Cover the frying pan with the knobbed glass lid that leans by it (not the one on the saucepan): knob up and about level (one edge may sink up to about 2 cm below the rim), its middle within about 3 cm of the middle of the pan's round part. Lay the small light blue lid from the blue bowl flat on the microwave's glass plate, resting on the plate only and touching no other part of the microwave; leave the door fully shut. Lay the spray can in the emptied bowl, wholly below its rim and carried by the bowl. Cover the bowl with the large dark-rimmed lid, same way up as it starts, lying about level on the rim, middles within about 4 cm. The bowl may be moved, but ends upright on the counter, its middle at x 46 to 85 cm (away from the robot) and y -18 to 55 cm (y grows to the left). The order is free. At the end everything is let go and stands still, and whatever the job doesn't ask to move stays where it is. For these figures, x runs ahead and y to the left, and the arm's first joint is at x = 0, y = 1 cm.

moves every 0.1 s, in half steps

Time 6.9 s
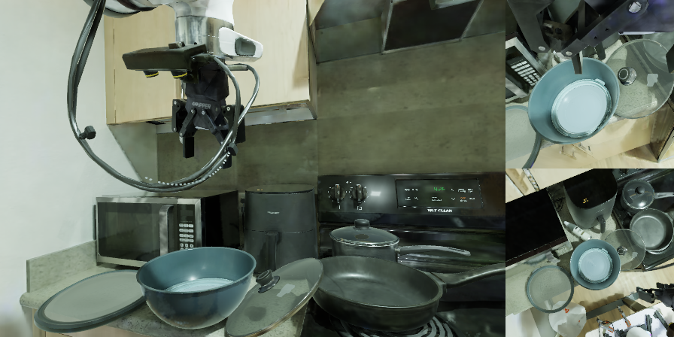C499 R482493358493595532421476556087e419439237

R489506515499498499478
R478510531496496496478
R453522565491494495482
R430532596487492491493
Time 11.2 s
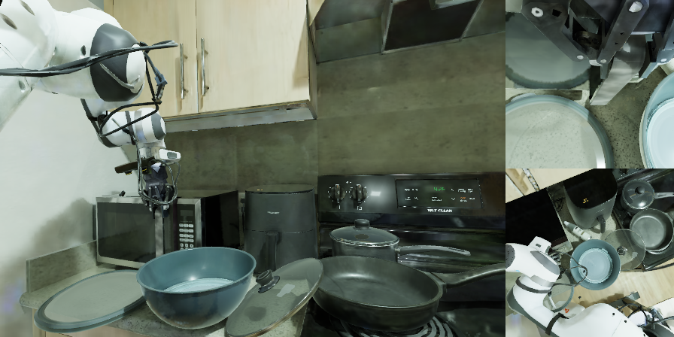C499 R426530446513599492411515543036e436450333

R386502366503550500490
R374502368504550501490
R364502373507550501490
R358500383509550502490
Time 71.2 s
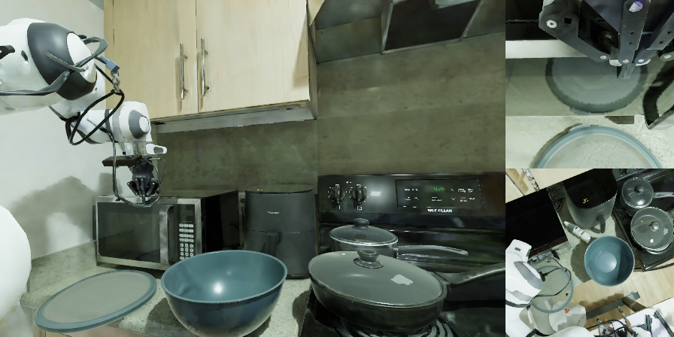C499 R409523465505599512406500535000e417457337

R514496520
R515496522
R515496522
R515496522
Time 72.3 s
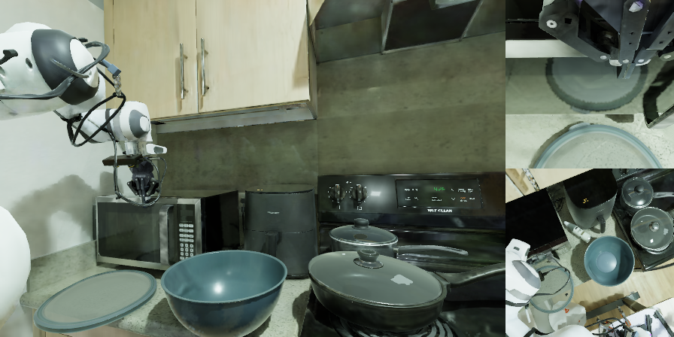C499 R409522465504599512406500535000e417457336

R563460409504492496500
R594462374501486493500
R620476357497480492540
R635492352495476490540
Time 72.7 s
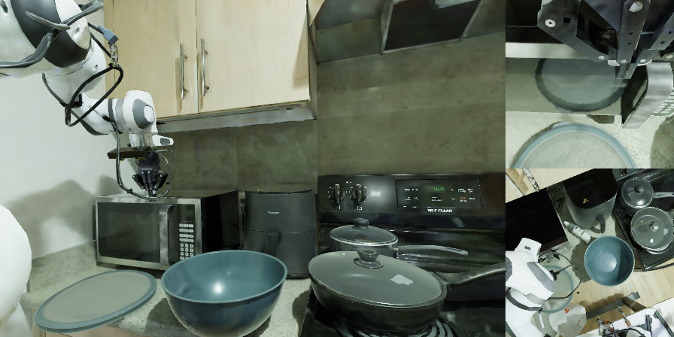C499 R421516456507599514405502530008e421446326

R646516367494472489540
R651534385494470489540
R652548405494468489540
R656552419495468488536
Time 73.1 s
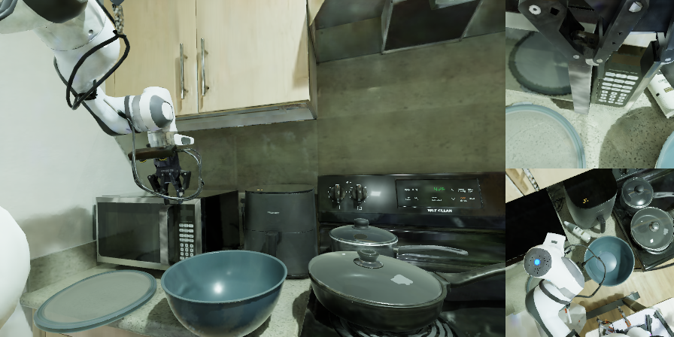C499 R442520444510599513402507517046e428438316

R655552429496468486526
R654550433496468486516
R649556445496468486507
R645562458495468488500
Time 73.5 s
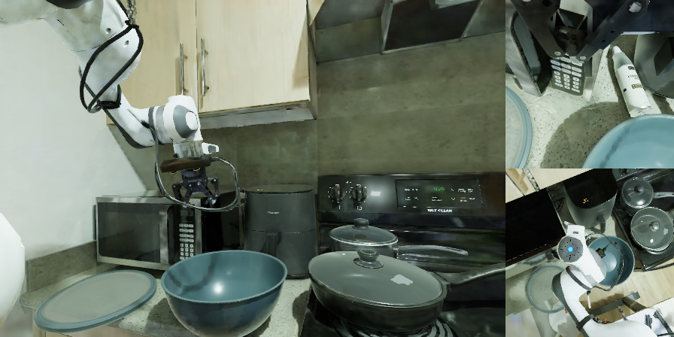C499 R465528438514598514401513503068e433437315

R628580489497468489500
R614596516497470489500
R588612546497474489500
R568620569497478492500
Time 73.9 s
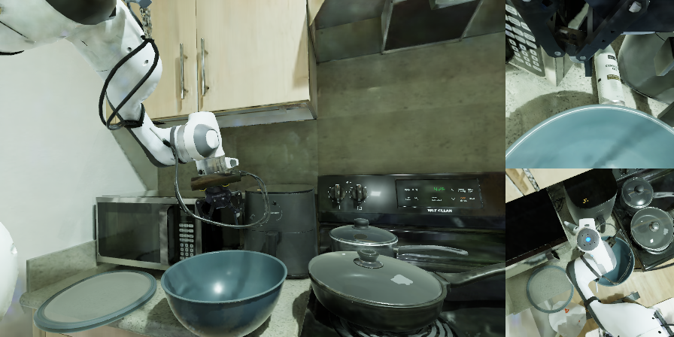C499 R481538439517597516402518491068e436440320

R548600570495484493500
R536576562497486495500
R525542541497490497500
R517514523500494500500
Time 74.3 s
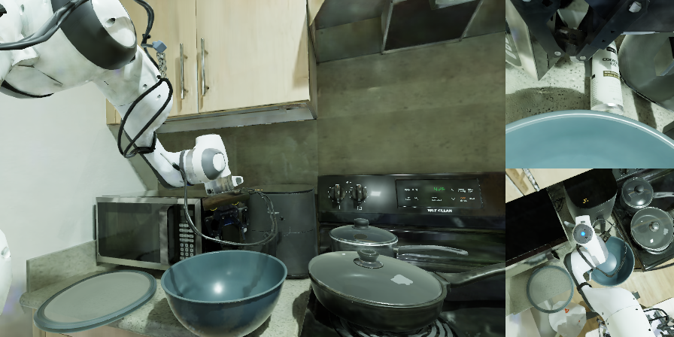C499 R486553448519597515404522485068e436449332

R512498511
R509492502
R505494497
R504498496
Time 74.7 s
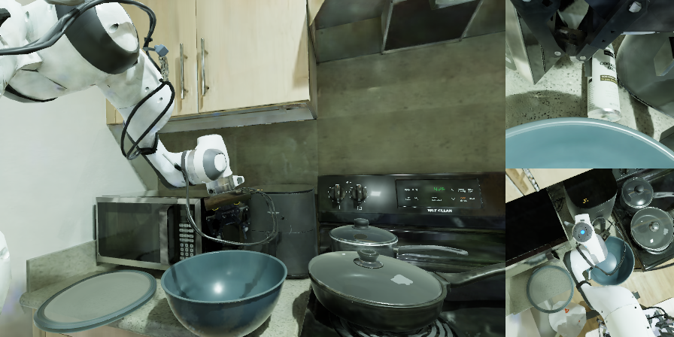C499 R487552450519597516404522484068e437450333

R504500493
R503498494
R500498494
R496498496
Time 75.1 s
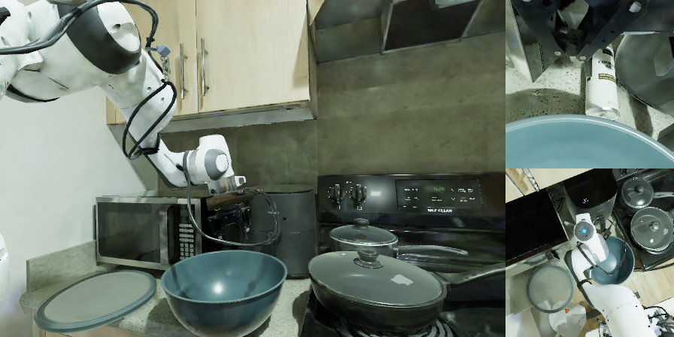C499 R488553449519597516404521483068e437450333

R496498496
R496496496
R498496496
R498496496
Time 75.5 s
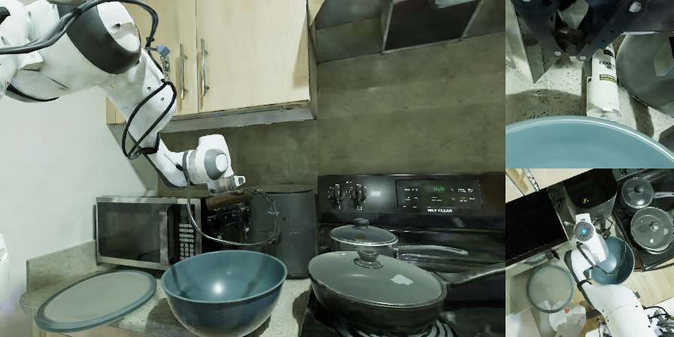C499 R488552450519597516404521483068e437450333

R500498494
R500500494
R500502497
hold
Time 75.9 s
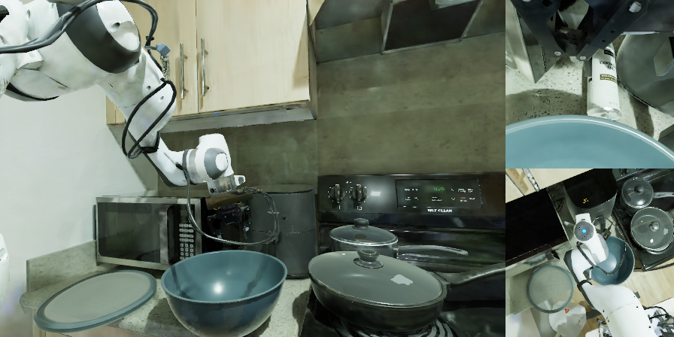C499 R487552449518597516404521483068e437450333

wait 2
R500518503
R499536507
R497578519
R497616530
R504636538
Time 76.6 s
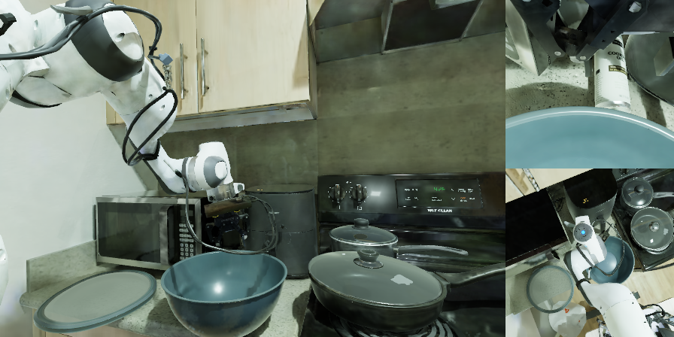C499 R486561449517598514403519483068e438453336

R509644543
R515616540
R518586537
R517556534505500497500
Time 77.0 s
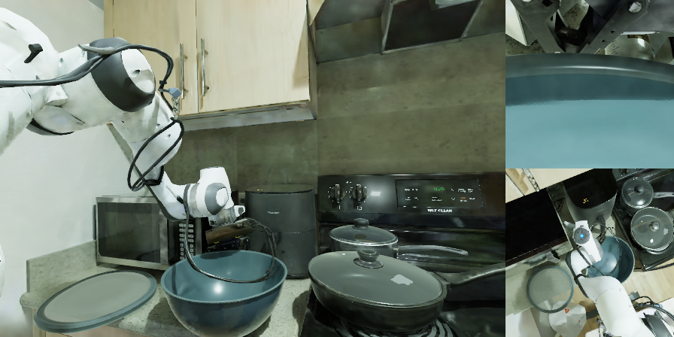C499 R486578451517598513403519483068e439462343

R516538530
R510522528
R507514525
R506510524
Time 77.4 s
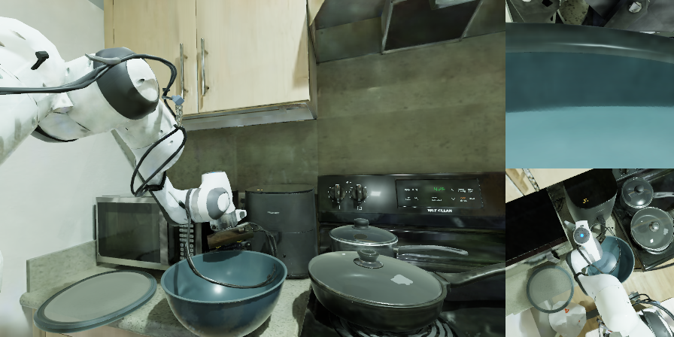C499 R487581452517598513403519483068e439464344

R504508522
R505510521
R504510517
R503508511501500499460
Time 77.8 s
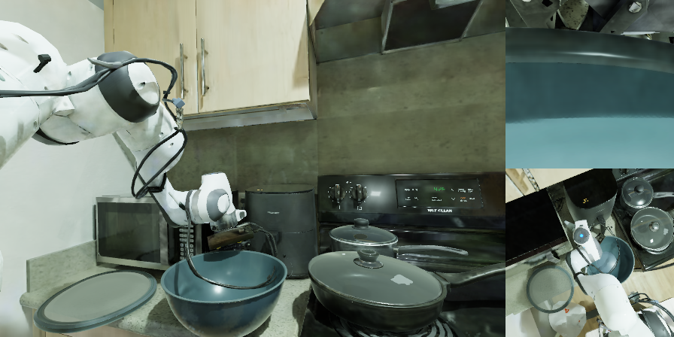C499 R487582454518597515404520483066e439465345

R502504507501500499460
R502500504500500500460
R500498500500500500460
R500498497500500500460
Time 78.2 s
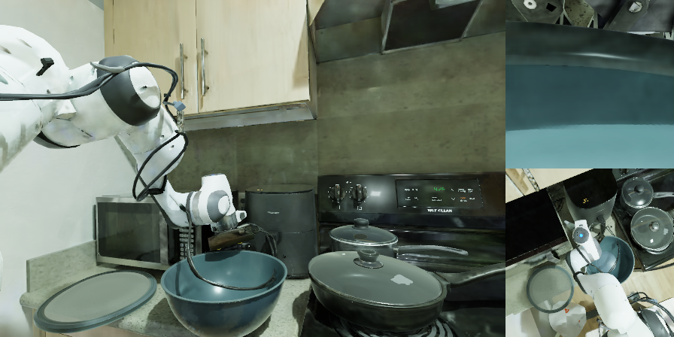C499 R488582455518597515404521483054e439466346

R500498497500500500460
hold
hold
hold
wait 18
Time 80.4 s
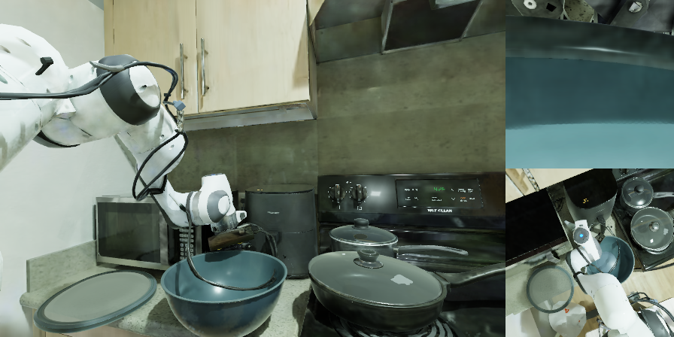C499 R488582454518597515404521483054e439466346

hold
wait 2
R497482500
R497464500
R497436500
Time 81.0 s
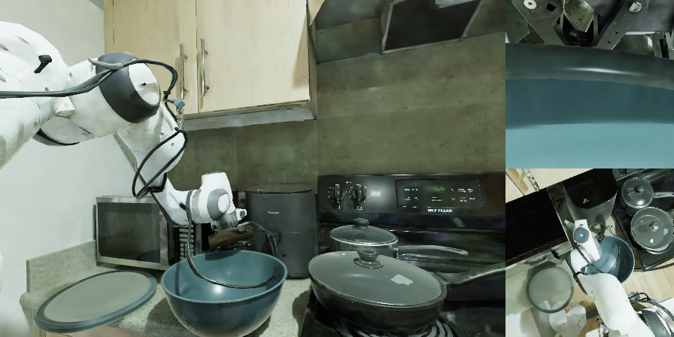C499 R488580455518597517404521484054e439464345

R497414497
R497400492
R499394489494500497490
R502392489493500496490
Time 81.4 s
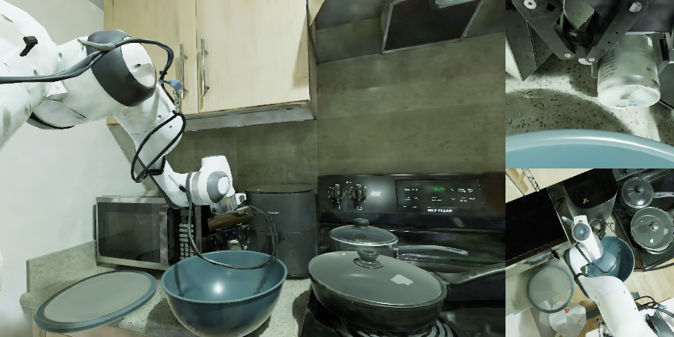C499 R487568456517597518403520484054e439459341

R504392487493500496490
R506396481493502496490
R509396475494504497490
R511414451493506499490
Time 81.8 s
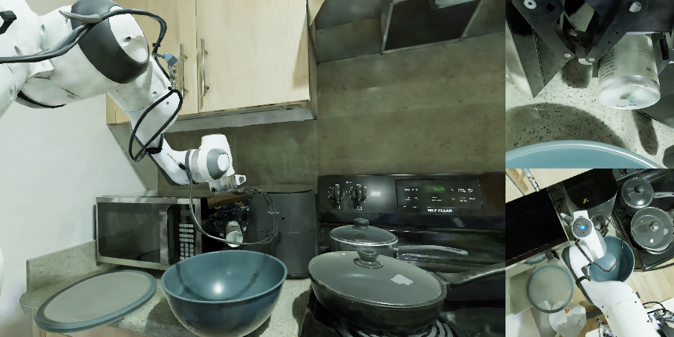C499 R487552455516597518403519484054e439453335

R513430426494510500490
R514460394493514502490
R513484372493516505490
R510498351493520507490
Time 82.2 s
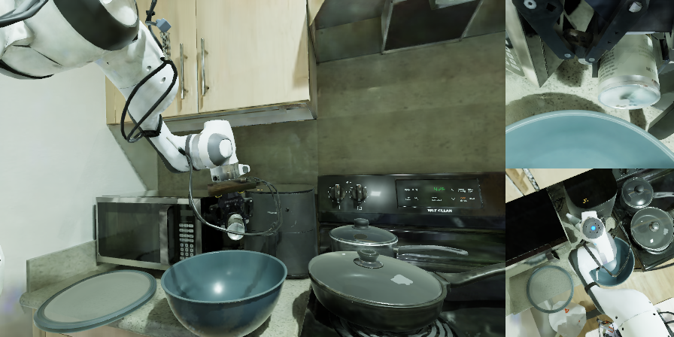C499 R489543442514598516402516488054e440444325

R508502341496522507490
R501502331498524509490
R493500325499524510490
R479498323501526511490
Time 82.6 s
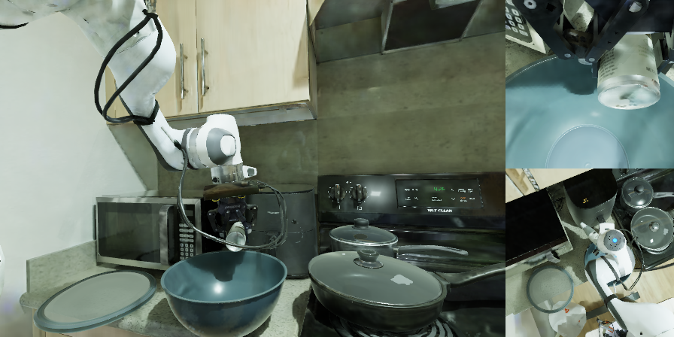C499 R491545422510599512401510497054e441436312

R469496325501526511490
R461496331503528511490
R456496337503528511490
R463494367505524510490
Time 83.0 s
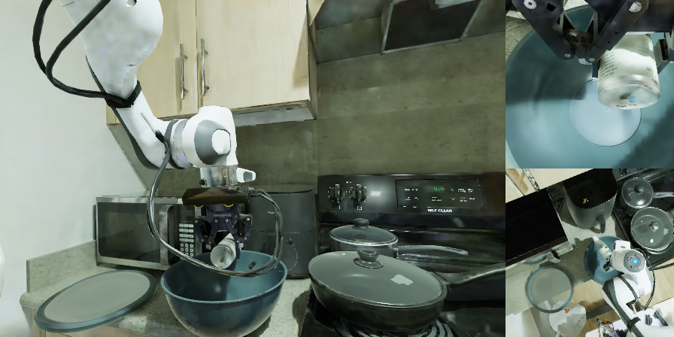C499 R484547394504599510401503510054e443429290

R476490398505520507490
R491488441504514504490
R506486473503510500490
R515488495503508497490
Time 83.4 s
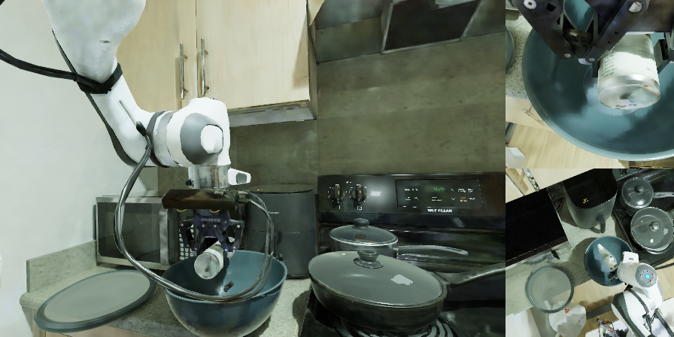C499 R479546384500599511401498514054e443428277

R521490503501508496490
R524492506500508494490
R524492506500508494490
R523494507500506494490
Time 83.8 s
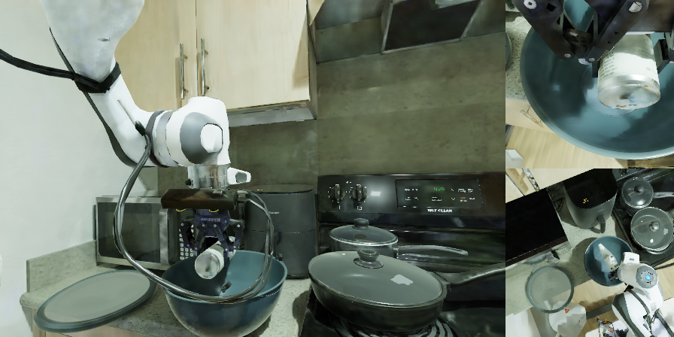C499 R480546383501599512401499516054e444428276

R519494506
R513494506
R507496507
R504500504
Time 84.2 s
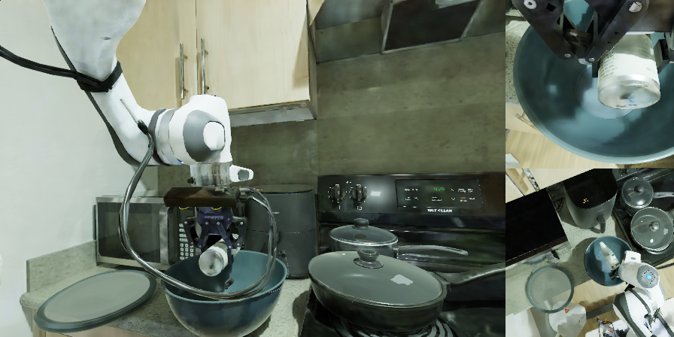C499 R482545384503599513402500518054e444428276

hold
R500504500
R499504499
hold
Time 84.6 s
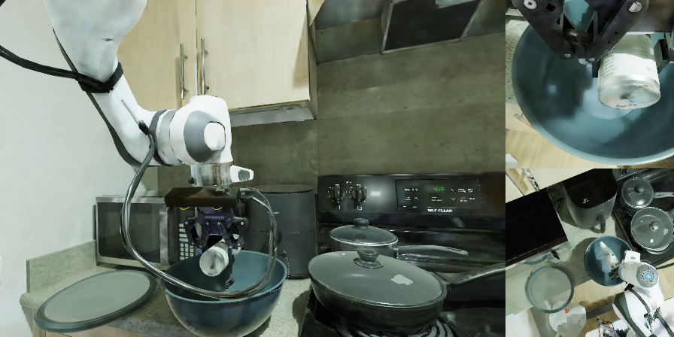C499 R482545384503599512402501518054e444428277

hold
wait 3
R497516500
R496534499
R496568499
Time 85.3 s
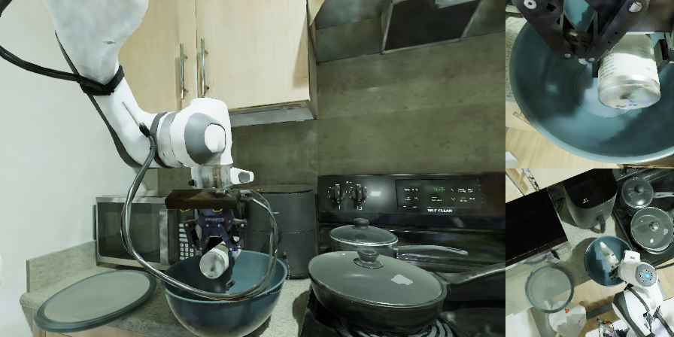C499 R483547384503599511402501518054e444428279

R497598500
R496618502
R494626500
R496604502
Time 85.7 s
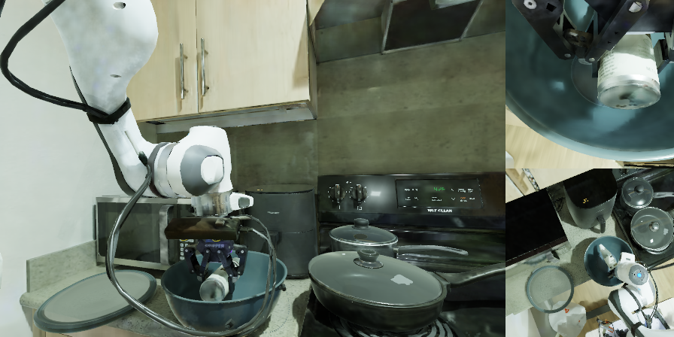C499 R482560384503599510402502518054e443429288

R497582503
R499556504506498503490
R499538504506498503490
R499522501507498501490
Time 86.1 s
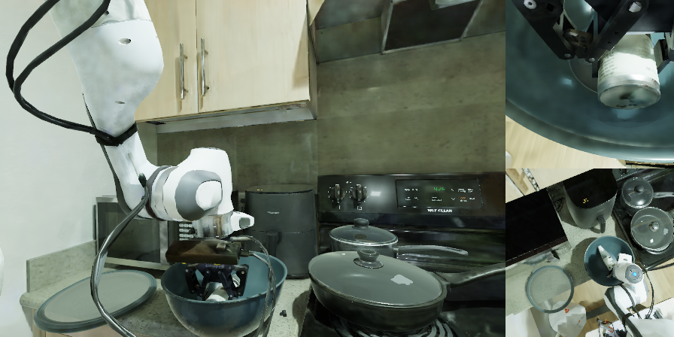C499 R482571384503600509402501517054e443431298

R499510501507500501490
R497504503507500501490
R496502502507500501490
R496502502506500503518
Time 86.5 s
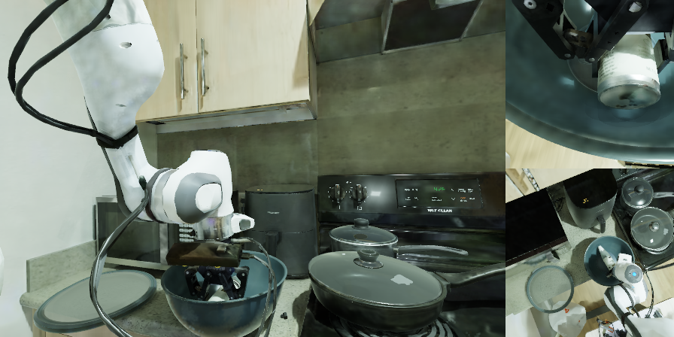C499 R482572384503600509402502517054e443431299

R496504502506500503518
R497504500506500503518
R498504496504498501511
R498506493
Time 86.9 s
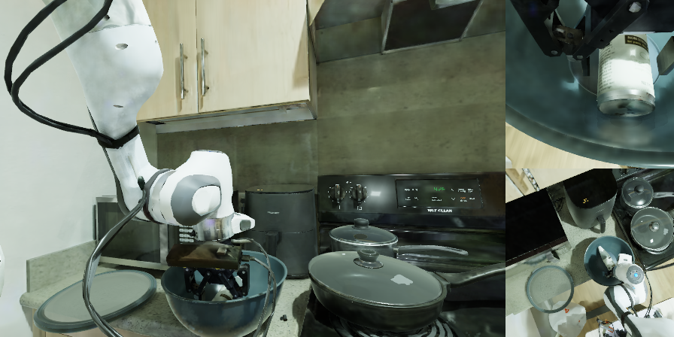C499 R482572385502599512401500517072e443431299

R498504493
R498502496
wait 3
R500478500
R500458500
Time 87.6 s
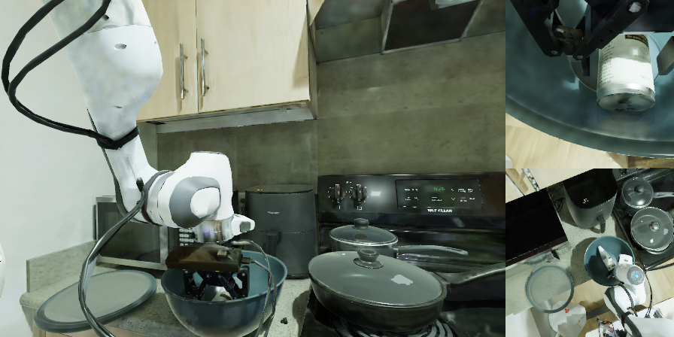C499 R482572384502599512401500517072e443431299

R500410500
R498370496
R480358520498492490483
R464362543499482480483
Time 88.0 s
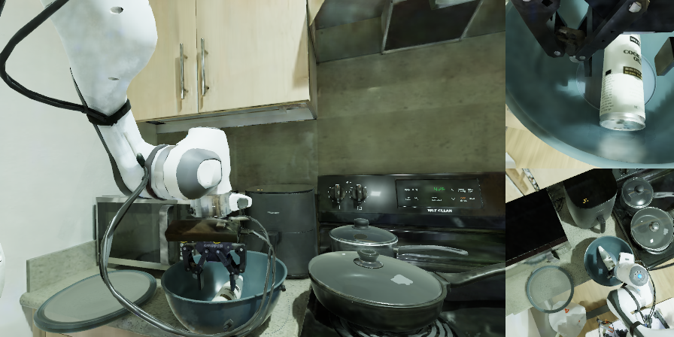C499 R480557387503599514401501512063e443429288

R443400573500470467487
R427436593499460459500
R421464606499456453500
R423478616500454449500
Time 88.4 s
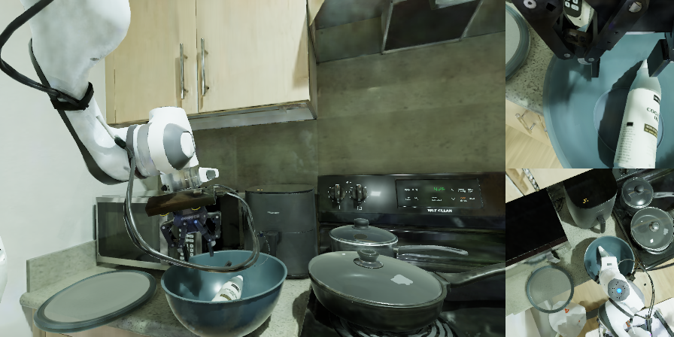C499 R468546399517597520402519490055e440428284

R426486619503454449500
R426490622506454449500
R418498604510454450500
R409504590514454451500
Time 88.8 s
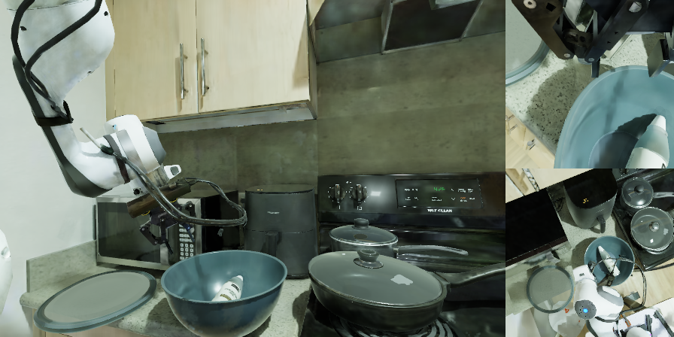C499 R455544412532591528414540469055e437429292

R394516555519454455500
R384522528523454456500
R379532491526456462500
R376540464528458469500
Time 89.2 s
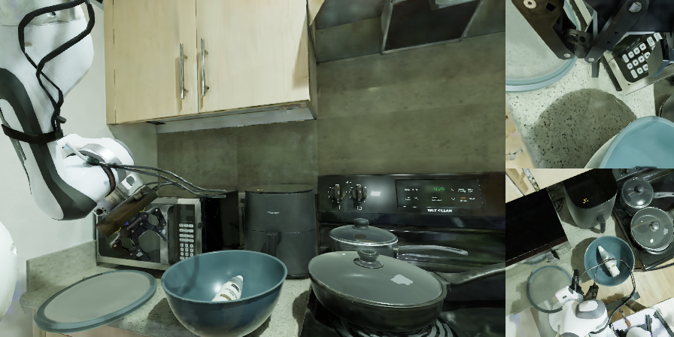C499 R437547418542579546436561454055e433430296

R378544444528462472500
R380542436528462474500
R384536434531464474500
R385530437534464474500
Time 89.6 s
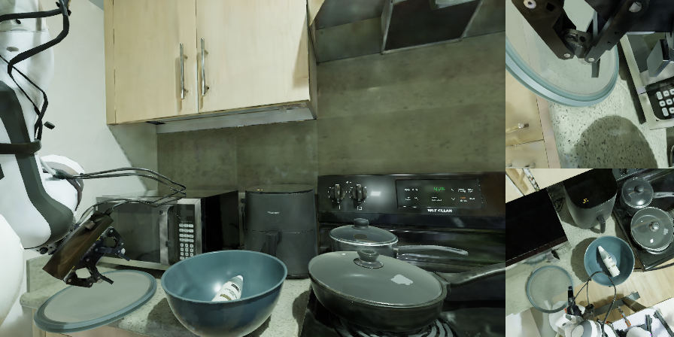C499 R414557406538566565458575448055e428430296

R383530441537464474500
R381534444535464475500
R381550450536464478500
R383564454533466481500
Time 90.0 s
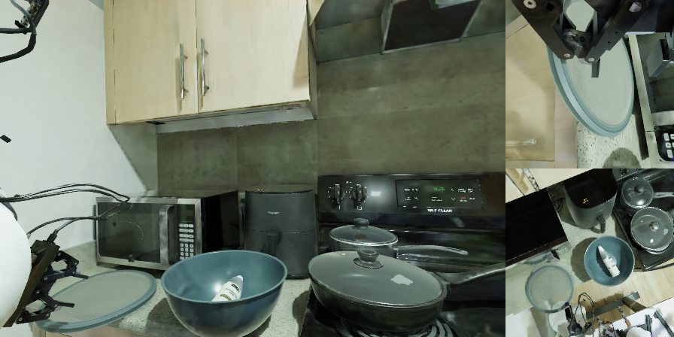C499 R397564394532551579478586453055e421432298

R392582462529470486500
R398598467526474489500
R417586482521480495500
R429572495517484499500
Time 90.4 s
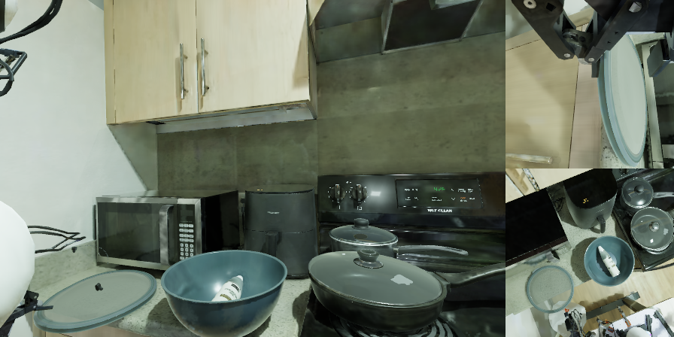C499 R386576385526542587492591459055e409438307

R448544513513490504500
R462518522512494508500
R469500526512496508500
R473492524510496509500
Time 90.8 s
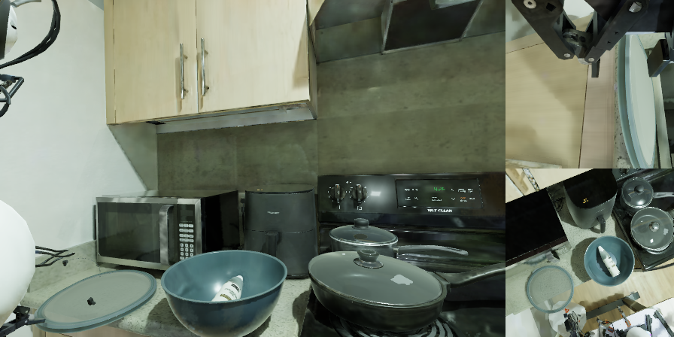C499 R383581385525540588494591460055e404442313

R476490521509496508500
R476490518509496508500
R481494515507496507500
R489500509504498504500
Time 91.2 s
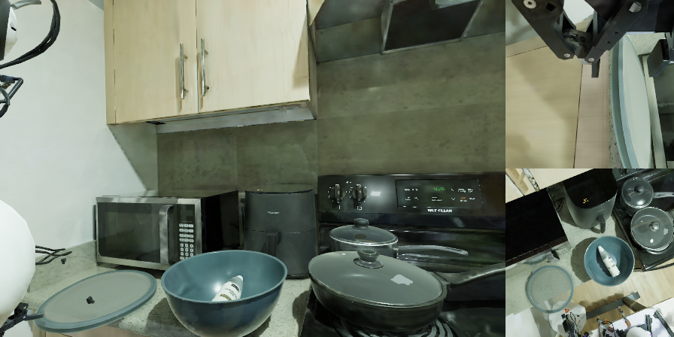C499 R380580387522538590492593463055e404443313

R496504504
R503504503
hold
hold
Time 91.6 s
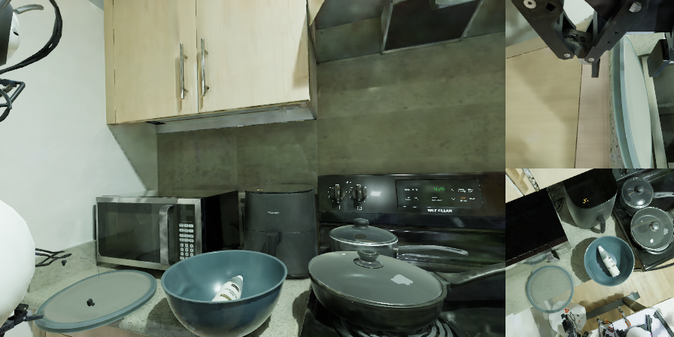C499 R380580388522537590491593464055e404443314

hold
hold
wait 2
R504502520508500497500
R508508539517500496500
